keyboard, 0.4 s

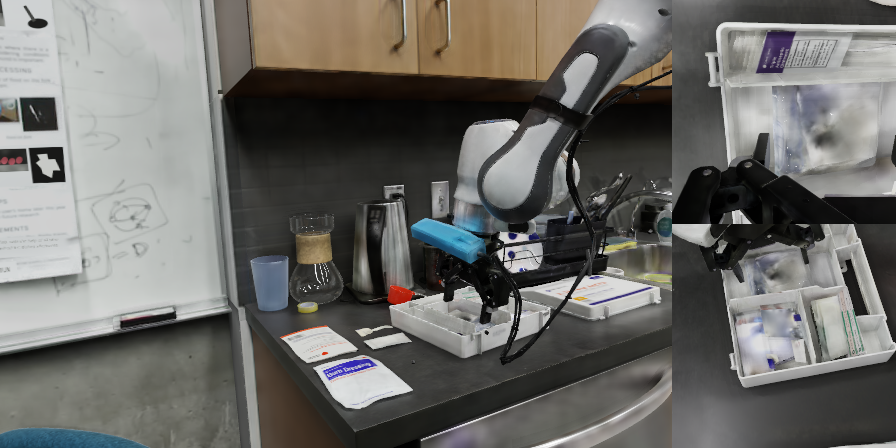R 223 271 765, -10 98 18, -48 -20 85, 88. Camera 317, -1 12 99, 100 6 0

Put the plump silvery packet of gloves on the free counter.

> a2 f20 w2
